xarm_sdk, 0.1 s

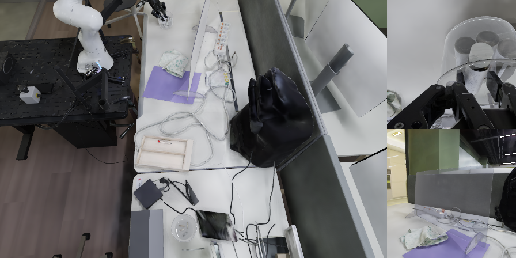R 396 417 62, 48 -35 -81, 59 81 0, 35. Camera 507 -1047 1150, 3 45 -89, 100 -7 0
arm.set_servo_cartesian([396.0, 417.4, 62.1, -179.8, 36.1, 144.0])
arm.set_gripper_position(339)

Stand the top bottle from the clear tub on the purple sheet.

arm.set_servo_cartesian([394.9, 415.8, 64.3, -179.8, 36.1, 144.0])
arm.set_gripper_position(335)
